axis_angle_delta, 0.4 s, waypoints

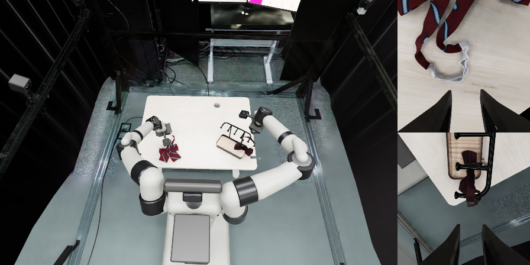R 430 -308 279, 4 7 -100, 86 -51 0, 22. L 530 232 64, 25 8 -96, -31 95 0, 31. Camera -199 -27 1287, 52 2 -85, 3 -100 0

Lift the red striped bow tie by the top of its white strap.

right position: 0.0 0.0 0.0; gripper: 2.3
left position: 1.2 0.4 -5.0; rotation: -0.24 0.12 0.96 2.1; gripper: 3.2
